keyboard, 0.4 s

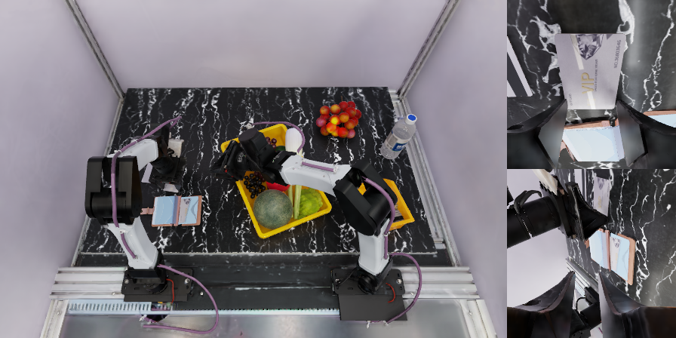R -127 823 474, -77 53 35, 54 84 -7, 23. L -295 948 490, 3 99 16, 99 0 -16, 53. Camera 963, -1 86 50, 100 1 0

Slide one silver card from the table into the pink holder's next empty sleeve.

L> a1 r10 w1 x7
